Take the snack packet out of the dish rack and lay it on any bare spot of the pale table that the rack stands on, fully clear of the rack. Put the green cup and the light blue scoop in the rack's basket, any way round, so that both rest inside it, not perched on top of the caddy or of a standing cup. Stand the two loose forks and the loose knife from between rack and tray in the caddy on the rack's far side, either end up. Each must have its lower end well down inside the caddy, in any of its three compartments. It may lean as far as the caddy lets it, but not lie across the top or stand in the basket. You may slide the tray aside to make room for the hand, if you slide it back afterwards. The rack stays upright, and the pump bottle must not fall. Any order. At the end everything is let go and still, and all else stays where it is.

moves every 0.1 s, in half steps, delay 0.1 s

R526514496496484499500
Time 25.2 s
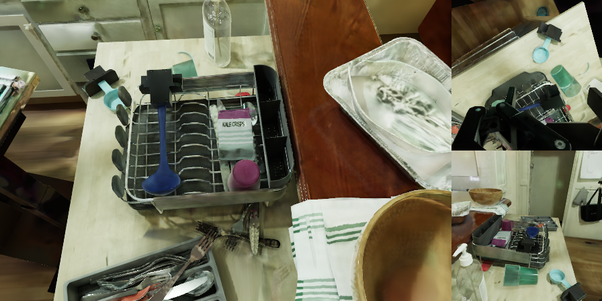C562 R396585368514598515541481589084e267528361

R551530492493470496500
R592552486487446495500
R622572482483430494500
R641582480481420495500
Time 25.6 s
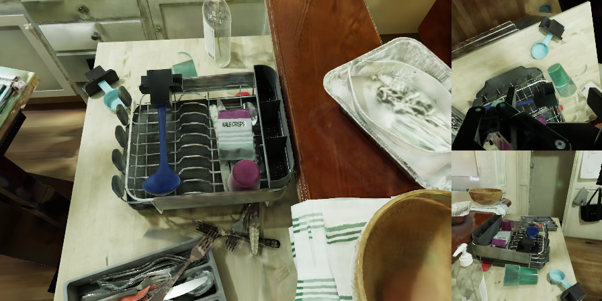C562 R403589368515598513526483595084e274525360

R652584479481416495500
R658580478479412495500
R662578479479412495500
R662576479479412493500
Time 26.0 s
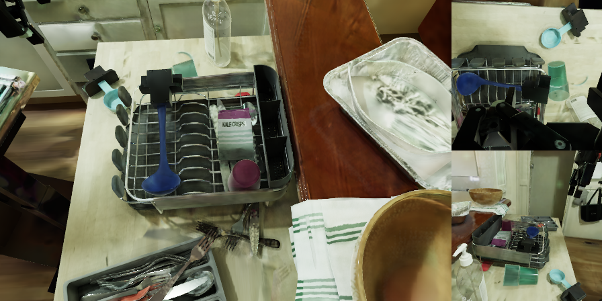C562 R423602364515599509484493599084e295516355

R664576480479412493500
R664576480479412493500
R664576480477412492500
R666576478478412490500
